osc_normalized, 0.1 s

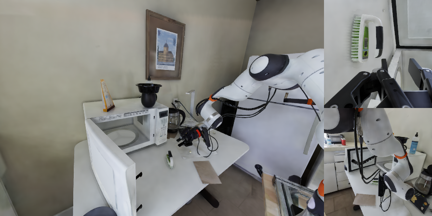R 567 -150 112, 41 85 -34, 22 27 94, 38. Camera 257 463 553, 58 -76 -29, -79 -61 4

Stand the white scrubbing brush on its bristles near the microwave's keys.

[0.000, 0.002, -0.002, 0.005, -0.001, -0.006, 0.14]
